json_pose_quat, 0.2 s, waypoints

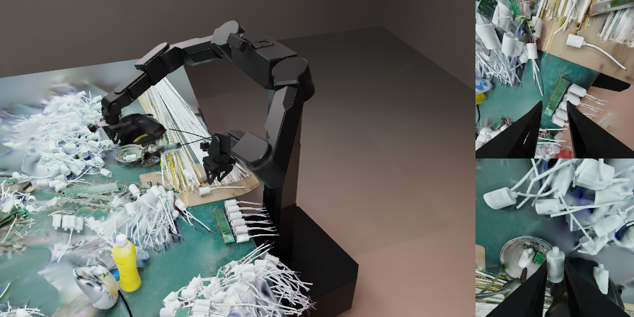R 581 -405 87, 6 -3 -100, 17 -99 4, 24. L 378 133 155, 19 -10 -98, -97 -16 -18, 39. Base. Camera 999 1410 1217, -40 -72 -56, -87 49 0
{"right": {"position": [0.581, -0.405, 0.087], "rotation": [0.016, 0.996, 0.084, 0.028], "gripper": 0.024}, "left": {"position": [0.378, 0.133, 0.155], "rotation": [0.026, -0.755, 0.647, -0.106], "gripper": 0.039}, "base": [0.000, 0.000, 0.000]}

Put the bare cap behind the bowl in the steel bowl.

{"right": {"position": [0.568, -0.397, 0.092], "rotation": [-0.001, 1.000, 0.016, 0.012], "gripper": 0.018}, "left": {"position": [0.379, 0.133, 0.155], "rotation": [0.031, -0.758, 0.644, -0.104], "gripper": 0.040}}
